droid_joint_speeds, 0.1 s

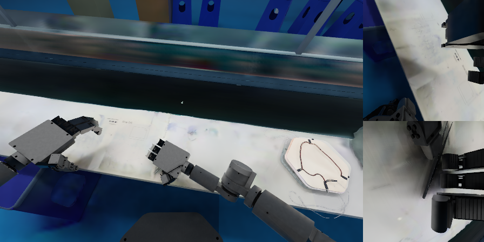R joints -78 106 -129 49 134 -24 21, 448 29 5, 13 12 -98, -86 -48 -17, 10, tips -61 -80 124, -60 -94 119, -35 -110 117, -5 -90 65. L joints -95 -35 -54 109 -121 8 -92, 458 319 128, -3 4 -100, 100 -8 -4, 124, tips -62 49 146, -91 185 128, -72 217 121, -11 105 32. Camera 244 -41 623, 56 -1 -83, -1 -100 1

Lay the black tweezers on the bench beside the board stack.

[0.01, 0.08, 0.13, -0.16, -0.05, -0.10, -0.09, 0.90, 0.000, 0.000, 0.000, 0.000, 0.000, 0.000, 0.000, 0.000, 0.000, 0.000, 0.000, 0.000, 0.00, 0.00, 0.00, 0.00, 0.00, 0.00, 0.00, 0.04, 0.000, 0.000, 0.000, 0.000, 0.000, 0.000, 0.000, 0.000, 0.000, 0.000, 0.000, 0.000]
